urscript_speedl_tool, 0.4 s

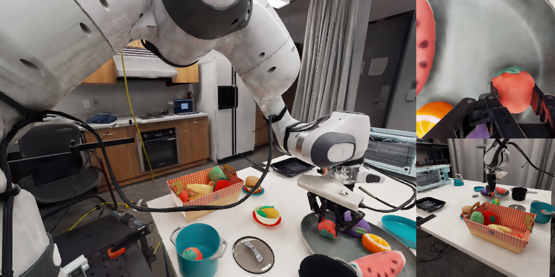R 350 404 423, 0 100 0, -54 0 84, 39. Camera 440, -1 26 96, 100 3 0

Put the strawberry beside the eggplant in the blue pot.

speedl(in_tool([0.093, 0.039, -0.161, 0.00, 0.00, 0.03]), a=5)
rq_move(255)
